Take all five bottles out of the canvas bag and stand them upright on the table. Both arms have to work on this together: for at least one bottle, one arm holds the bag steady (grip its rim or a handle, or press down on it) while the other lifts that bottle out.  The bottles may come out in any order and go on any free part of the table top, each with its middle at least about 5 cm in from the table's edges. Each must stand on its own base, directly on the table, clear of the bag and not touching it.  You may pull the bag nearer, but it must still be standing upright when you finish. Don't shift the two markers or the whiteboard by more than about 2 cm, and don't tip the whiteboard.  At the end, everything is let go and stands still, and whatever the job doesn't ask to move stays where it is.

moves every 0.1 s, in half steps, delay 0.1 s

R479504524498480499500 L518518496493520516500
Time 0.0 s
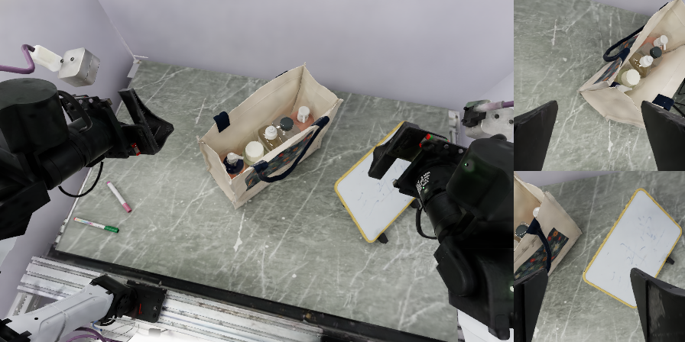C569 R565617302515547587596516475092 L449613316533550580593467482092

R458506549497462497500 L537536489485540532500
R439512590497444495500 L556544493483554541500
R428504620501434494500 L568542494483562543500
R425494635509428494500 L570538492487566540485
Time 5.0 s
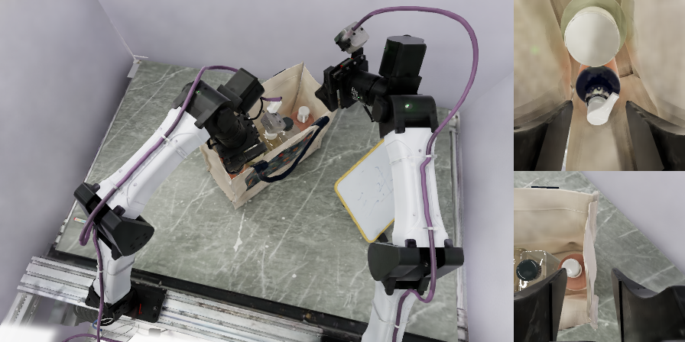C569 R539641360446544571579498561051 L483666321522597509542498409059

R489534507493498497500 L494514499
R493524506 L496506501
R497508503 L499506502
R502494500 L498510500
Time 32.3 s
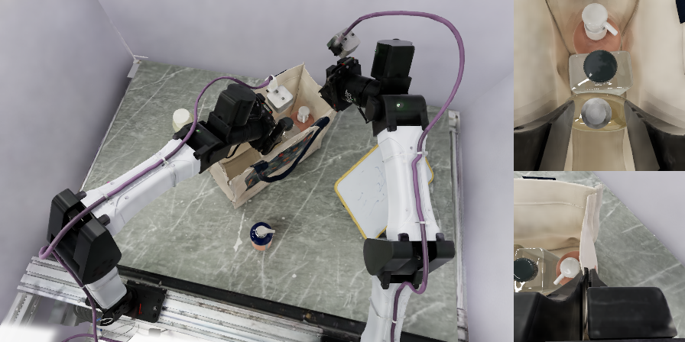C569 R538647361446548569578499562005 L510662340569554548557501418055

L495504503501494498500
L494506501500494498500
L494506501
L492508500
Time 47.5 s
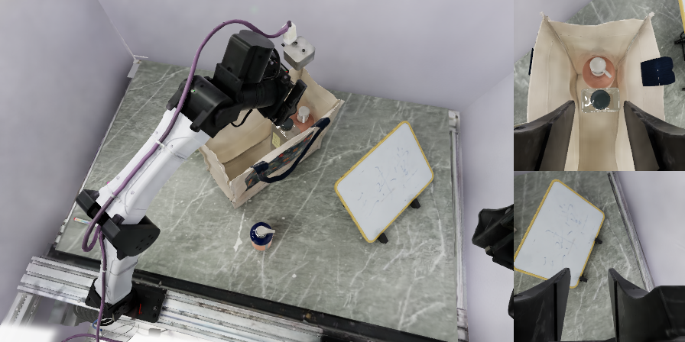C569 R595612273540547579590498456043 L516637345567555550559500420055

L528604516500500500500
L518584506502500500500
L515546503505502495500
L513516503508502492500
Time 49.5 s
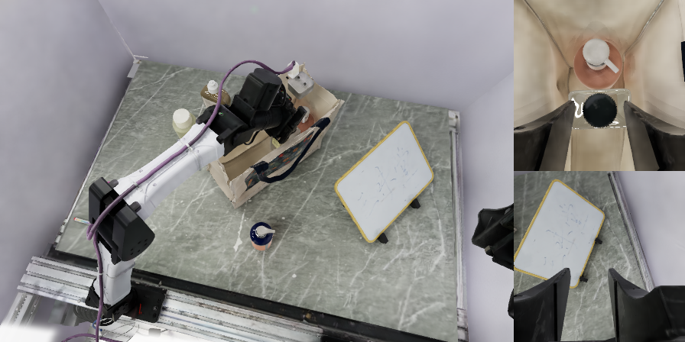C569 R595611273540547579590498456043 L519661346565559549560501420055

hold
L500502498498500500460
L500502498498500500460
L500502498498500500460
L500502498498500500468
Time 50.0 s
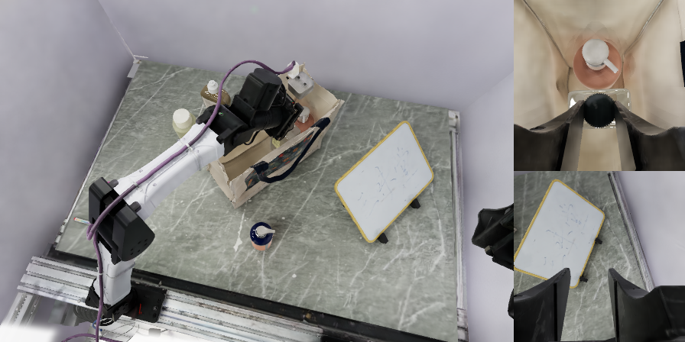C569 R595611273540547579590498456043 L519661346565559548559501420033

L500502500498500500468
L500502500498500500468
L513460513512500489490
L528418524525502476490
L516388508524504478490
L503360493520506481490
L486304485527512477490
L470248478534516471490
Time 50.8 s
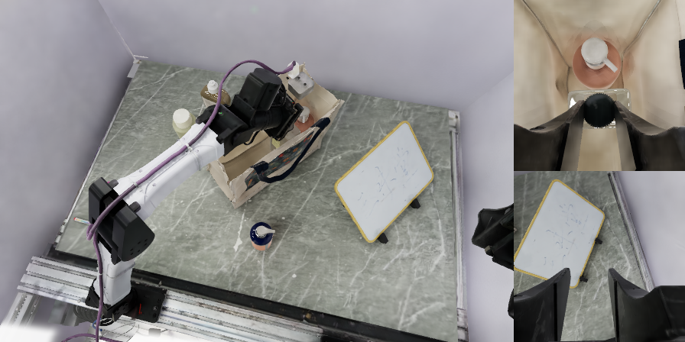C569 R595611273540547579590498456043 L519661346565559548559500419033

L462198478546516458490
L462164480554516448490
L457158483563512444490
L455172482568510447490
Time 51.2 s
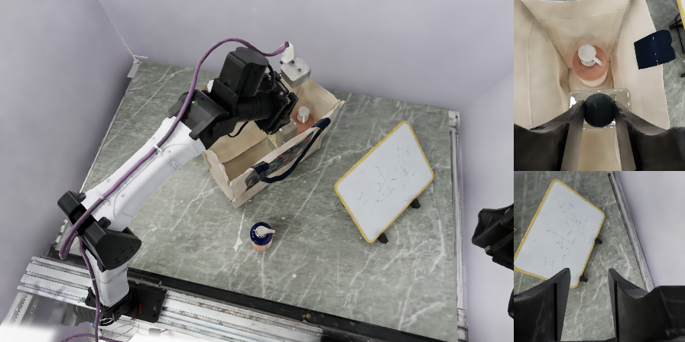C569 R595612273540547579590498456043 L514637340572553545552501415033

L455200474571506452490
L457218465572504458490
L458228454570500457490
L460222444569494453490
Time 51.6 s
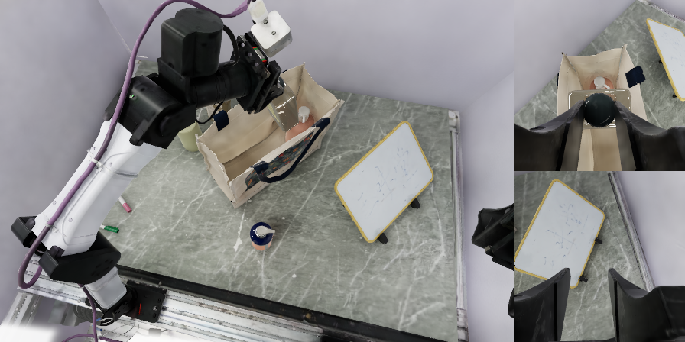C569 R595612273540547579590498456043 L508608336579534551550511414033

L468228415549494439490
L478230388532494427490
L495264374510498422490
L505298373494500421490
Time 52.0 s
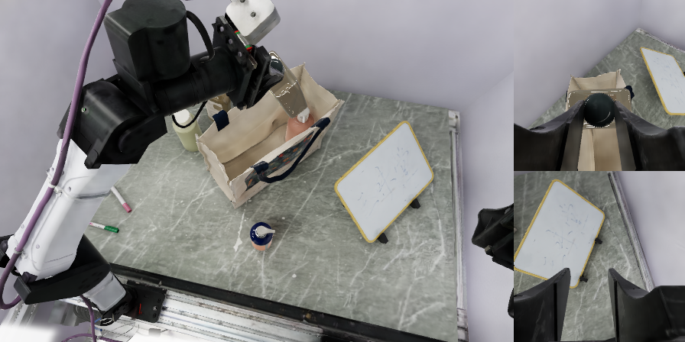C569 R595612273540547579590498456043 L507588326582519554552512416033

L513346392481496427490
L519384413472492435490
L528442436474486453490
L539486448477484471490
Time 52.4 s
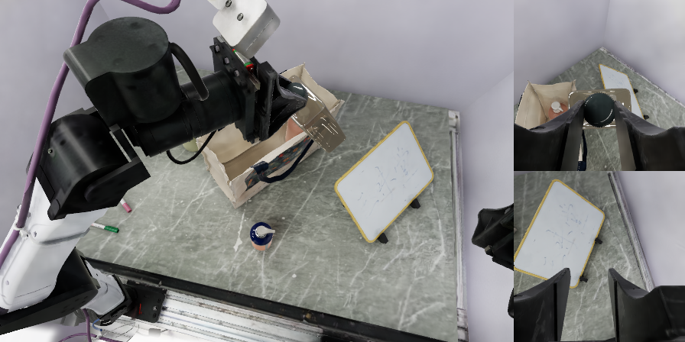C569 R595612273540547579590498456043 L513580307587513548550488414033

L546526467487482487490
L549538480497480495490
L542548496506478499490
L536548506510478500490
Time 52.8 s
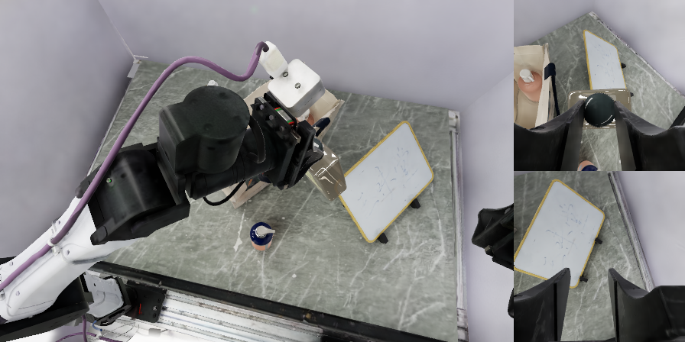C569 R595612273540547579590498456043 L521601297582533546554482417033

L534542514516478496490
L538532522520480491490
L545532524523482486490
L549534525523486484490
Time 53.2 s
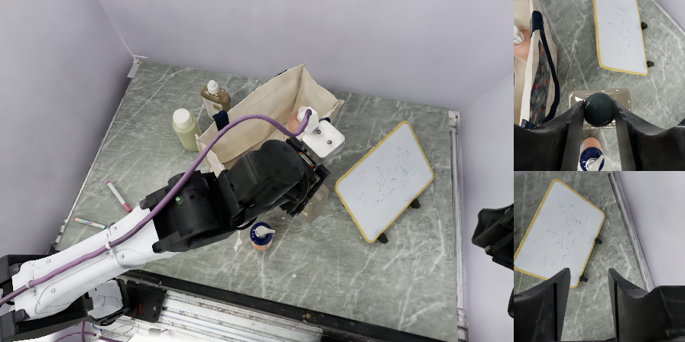C569 R595612273540547579590498456043 L524627293571552547559492420033

L550526527523488476490
L550518529522490472490
L545504535521490468490
L541490535521490466490
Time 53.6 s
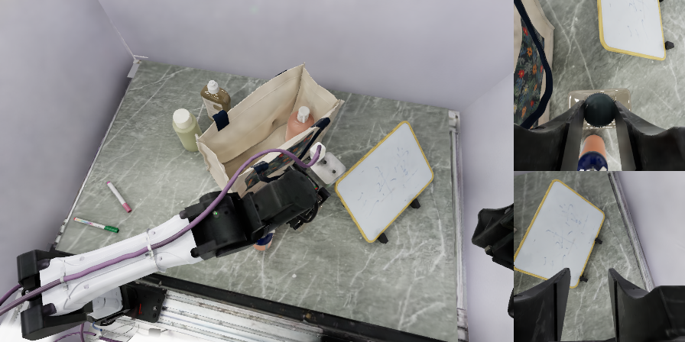C569 R595612273540547579590498456043 L525645291566558548560497420033

L539474536520490464490
L537466536521490466490
L535456535519490469490
L535452533520490471490
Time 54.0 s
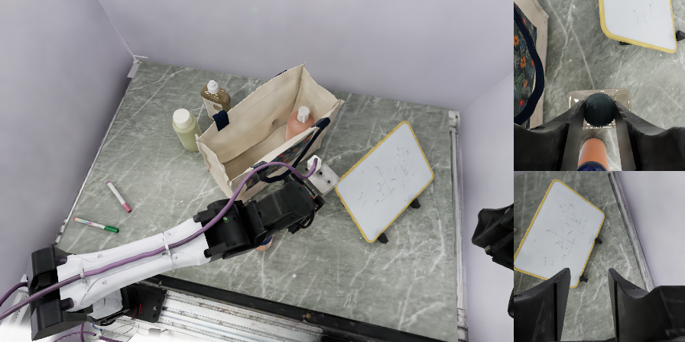C569 R595612273540547579590498456043 L525657291565559548560498420033

L533452533518490473490
L530458532517490475490
L523470527514492482490
L518484523511492487490
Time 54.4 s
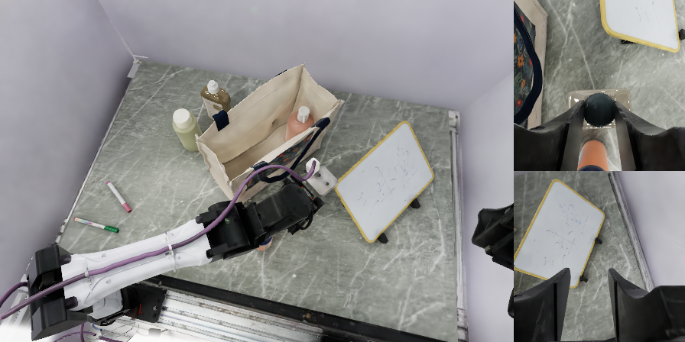C569 R595612273540547579590498456043 L525659291565559548560498420033

L513500520509492494490
L509512519506494501490
L510508518506494501490
L511508520506494499490
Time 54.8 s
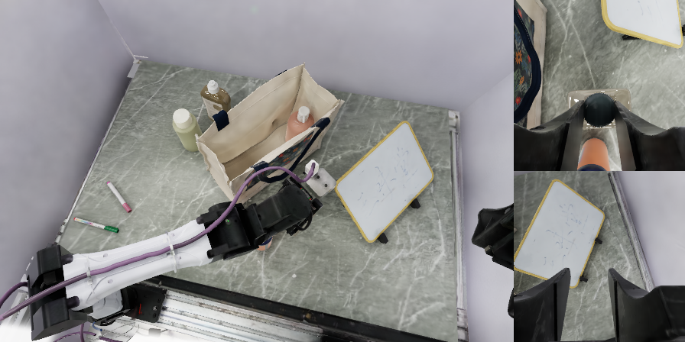C569 R595612273540547579590498456043 L525661291564560548560498420033

L511508520506494499490
L510508518506494499490
L511508520506494499490
L511508520506494499490
L510508518506494499490
L509508519506494499490
L506508515504494501490
L502508508
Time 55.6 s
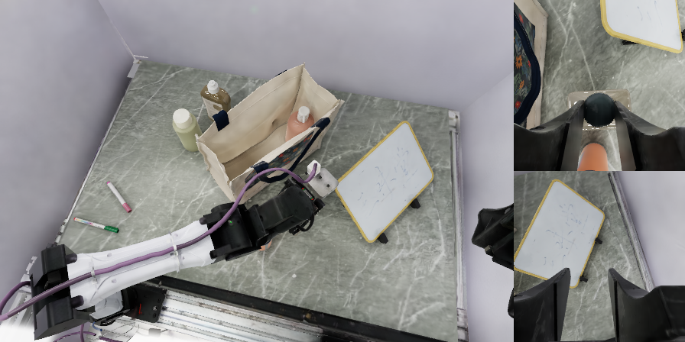C569 R595612273540547579590498456043 L526661292565558549561499421033

L497508505
L492508502
L492508500
L492508500
